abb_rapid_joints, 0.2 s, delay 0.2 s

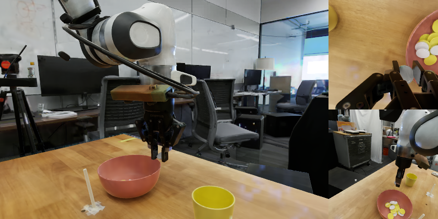R joints 7 23 -3 -121 1 145 -16, 576 35 110, 0 -1 -100, -32 95 -1, 28. Camera 270 -352 296, 63 76 -14, 77 -64 -2
MoveAbsJ [6.9,23.1,-3.5,-121.3,1.0,144.7,-15.6], vmax, fine, tool0;
g_MoveTo 28.0;

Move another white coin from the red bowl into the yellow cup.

MoveAbsJ [-0.6,20.9,-8.5,-123.0,4.9,144.3,-15.6], vmax, fine, tool0;
g_MoveTo 0.0;
